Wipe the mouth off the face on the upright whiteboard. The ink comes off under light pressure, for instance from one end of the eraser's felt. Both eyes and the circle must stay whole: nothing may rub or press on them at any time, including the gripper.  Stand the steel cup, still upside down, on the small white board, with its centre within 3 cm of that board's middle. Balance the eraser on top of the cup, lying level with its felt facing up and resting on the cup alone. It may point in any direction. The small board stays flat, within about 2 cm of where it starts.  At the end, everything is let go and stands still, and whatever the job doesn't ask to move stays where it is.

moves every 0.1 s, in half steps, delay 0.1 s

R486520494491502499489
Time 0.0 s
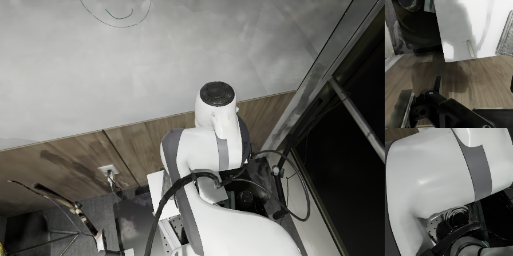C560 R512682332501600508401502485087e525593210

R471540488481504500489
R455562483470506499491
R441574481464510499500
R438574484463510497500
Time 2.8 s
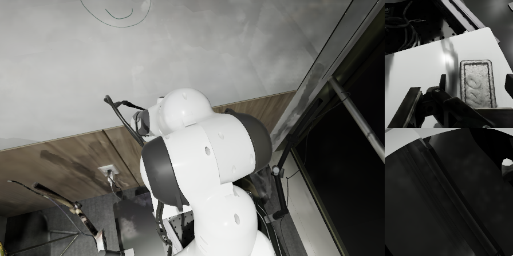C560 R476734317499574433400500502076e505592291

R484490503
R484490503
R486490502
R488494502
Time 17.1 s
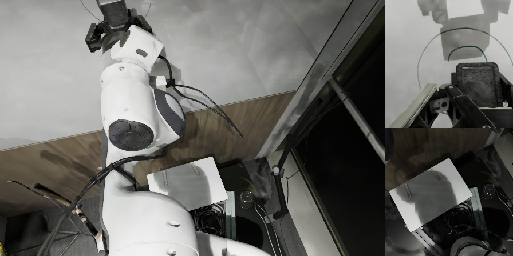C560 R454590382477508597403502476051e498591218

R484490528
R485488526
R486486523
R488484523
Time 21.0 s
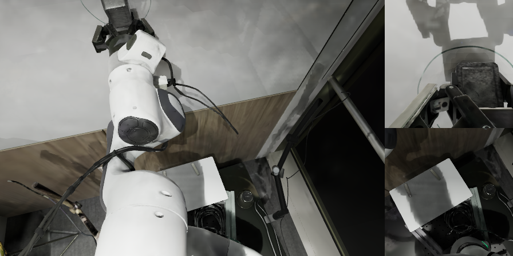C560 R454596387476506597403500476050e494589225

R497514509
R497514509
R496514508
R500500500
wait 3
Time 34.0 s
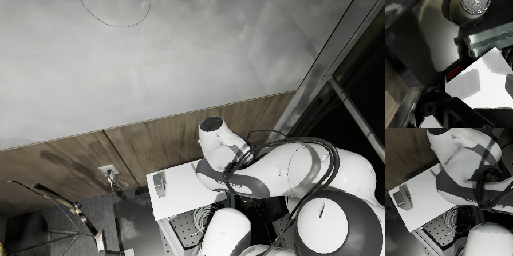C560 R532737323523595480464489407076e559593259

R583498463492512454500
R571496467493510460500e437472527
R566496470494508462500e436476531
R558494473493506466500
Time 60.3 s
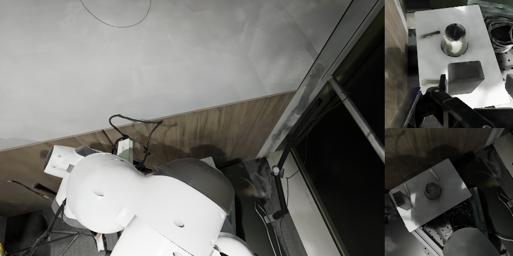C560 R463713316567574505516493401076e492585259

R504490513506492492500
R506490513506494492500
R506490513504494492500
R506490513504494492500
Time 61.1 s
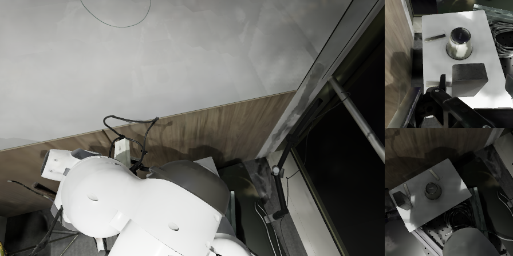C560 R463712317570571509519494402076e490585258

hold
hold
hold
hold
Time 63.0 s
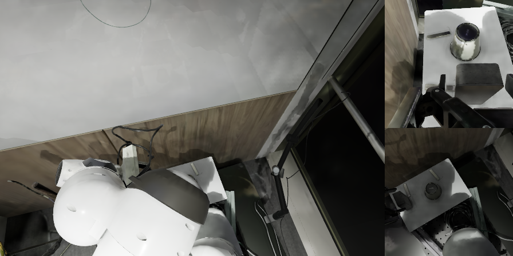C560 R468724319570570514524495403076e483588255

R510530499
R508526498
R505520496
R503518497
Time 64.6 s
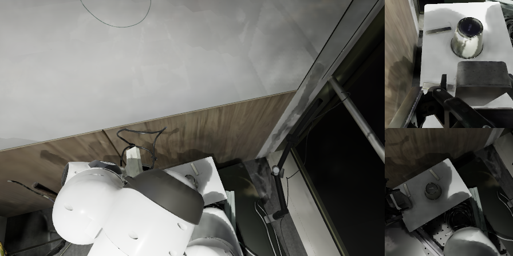C560 R470728319569571514526494404063e482589256

R499498498500502500460
R499498498500502500460
R499500498500502500460
R499500498500502500460
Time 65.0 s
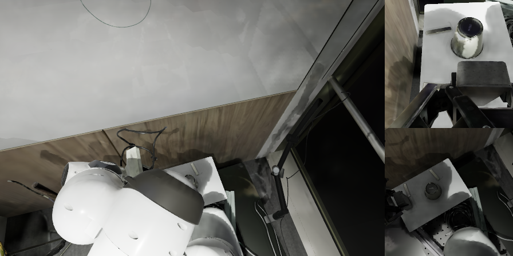C560 R470728319569571514526494404050e482589256

R499500498500502500460
hold
hold
hold
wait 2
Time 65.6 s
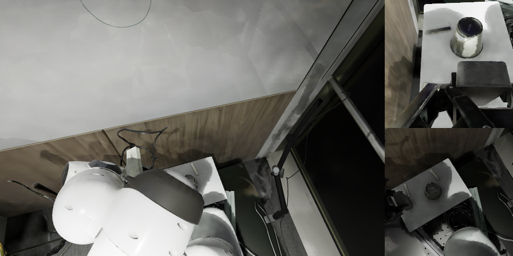C560 R470728319569571514525494403050e482589256

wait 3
R500478500497500509490
R499456498495500518490
R508448499490500535490
R521446500486498547490
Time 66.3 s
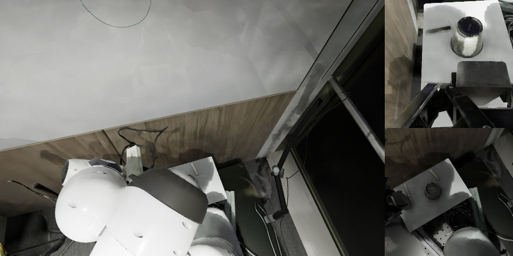C560 R469725320566574513525495403050e489587259

R535460493482500556490
R542476487480500561490
R541490483479500566490
R534500483480498569490
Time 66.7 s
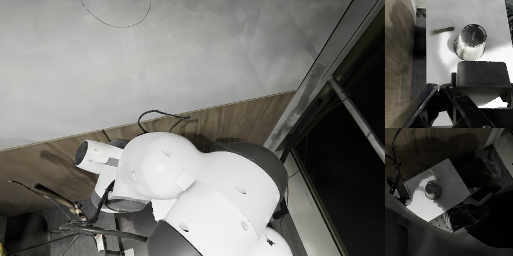C560 R476720323549587506525492403050e517584267

R530504482482496569490
R527506485482494569490e742578475
R524506488484492568490
R523506493486492568490
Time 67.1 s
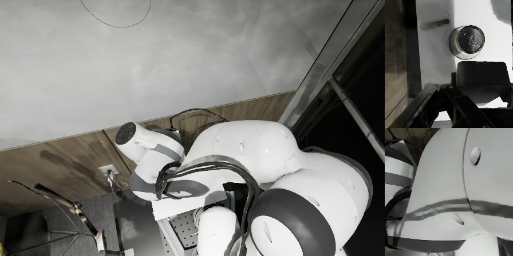C560 R483721323522597495525489404050e548590268

R524506496488492567490
R522506497489492564490
R521504500491492564490
R519504500491492564490
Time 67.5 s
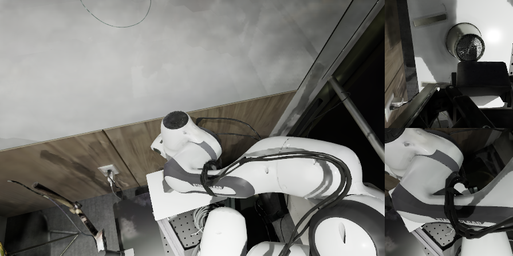C560 R490723323494599485527488405050e569601259

R518504503493494563490
R516504503493494563490
R515502508491496564490
R518500509491496562490
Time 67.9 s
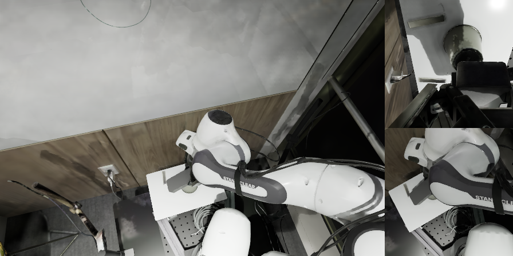C560 R496725323467592480530490405050e582614250

R520504510489494563490e575638459
R518506511489494558490e566634470
R507502508494494546490
R494506506496496535490
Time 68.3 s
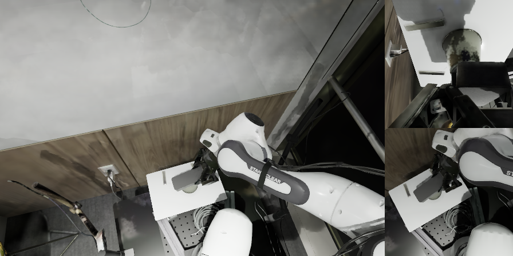C560 R502727325445579474532491406050e590627245

R487510504498496526490
R485514500499494521490
R487516500499494517490
R488516502499494515490
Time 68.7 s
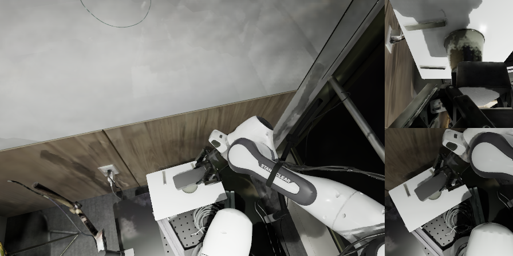C560 R502729325437573473532492406050e593635244

R488518502500494513490
R488520502501494508490
R488516502502494506490
R489510504504494505490
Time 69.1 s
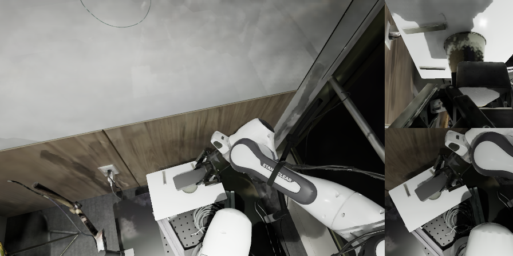C560 R501731324435570472532492406050e594637245

R490508503504494505490
R490506503506494504490
R490506503503494503490
R490506503503494503490
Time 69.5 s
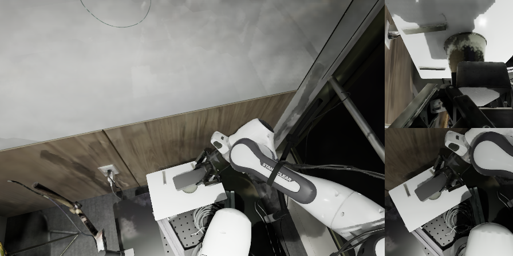C560 R501731325435570471533493406050e594638245

R492506502503496503490
R497506503
R501506502
R503504501
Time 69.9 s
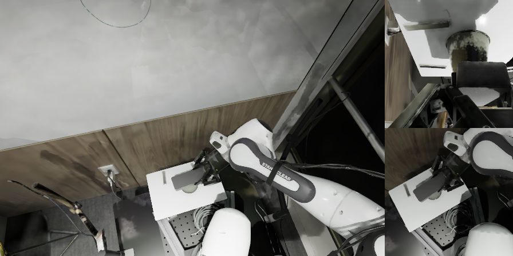C560 R500732325433569471535494406050e595640246

R504504499
R504504499
R504504499
R504504499
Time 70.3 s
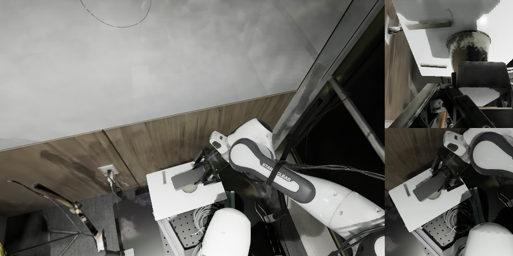C560 R499732325434569471535495407050e595641246

R504504499
R503504497499500498537
R503504497499500498537
R503504497499500498537
R501498497499500498529
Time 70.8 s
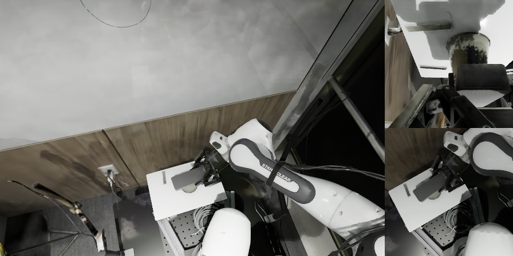C560 R500733325434570471536495407067e595641246

R500494500499500498520
R498494501500500500510
R498494501
R500494500
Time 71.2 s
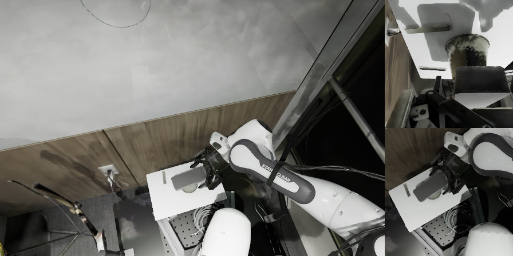C560 R500733325434570471536495407087e595641246

R500494500
R500494500
R499496498
R499496498
hold
R504472501
R509446503
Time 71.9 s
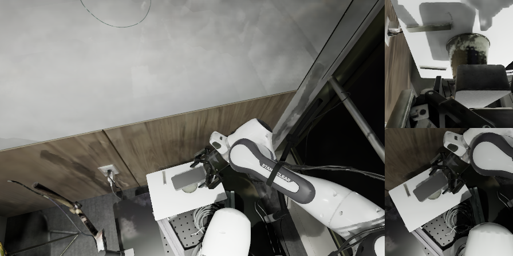C560 R500732325434570471536495407087e595640245

R520408508
R528382510
R528388510
R524406509
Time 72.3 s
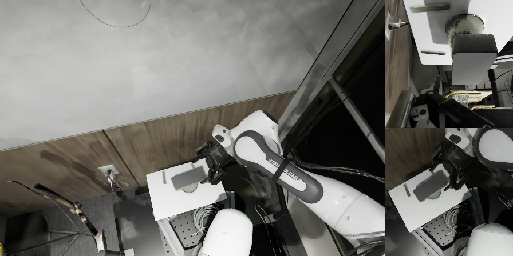C560 R503716326435570471536495407087e594637241

R514444506
R506474504
R499490504
R497496503
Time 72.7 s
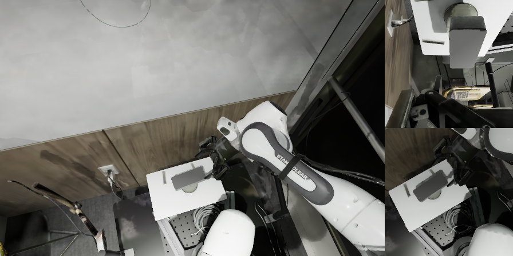C560 R505710327435571471536495407087e593635238

R497496505
R497496505
R499496504
R499498503
hold
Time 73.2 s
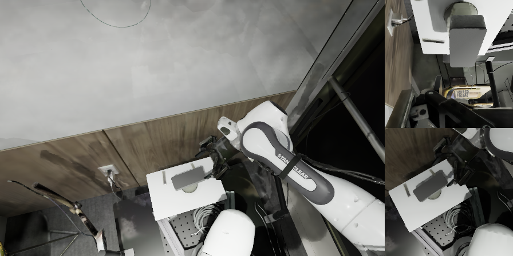C560 R505709327435570471535495407087e593635238

hold
hold
hold
hold
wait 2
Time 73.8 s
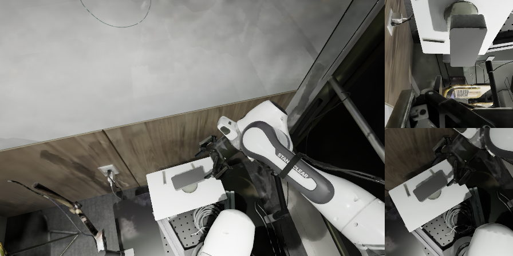C560 R505709327434570471536495407087e593635238

hold
hold
hold
hold
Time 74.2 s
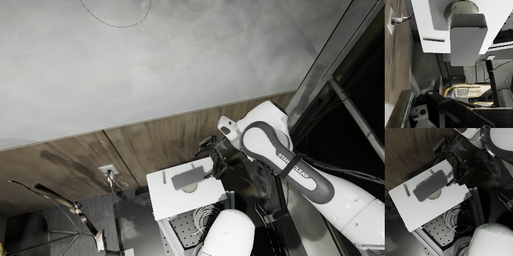C560 R505709327434569471536495407087e593636238

hold
hold
hold
hold
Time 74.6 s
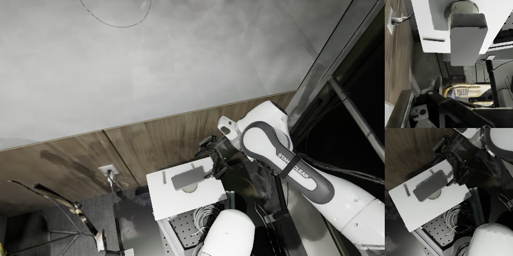C560 R505709327434569471536495407087e593636238

hold
hold
hold
hold
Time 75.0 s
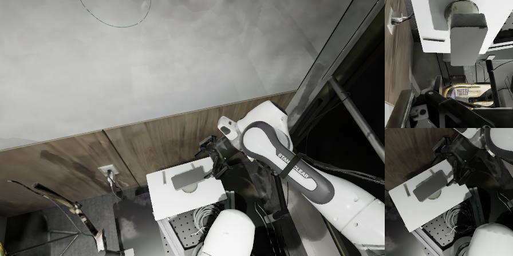C560 R505709327434569471536495407087e593636238

hold
hold
hold
hold
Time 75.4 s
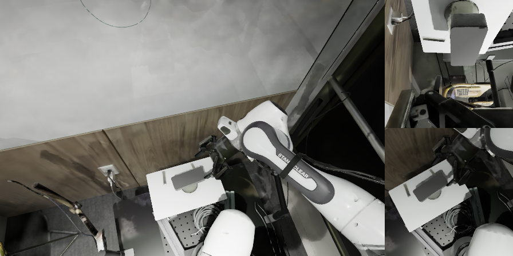C560 R505709327434569471536495407087e593636238

done
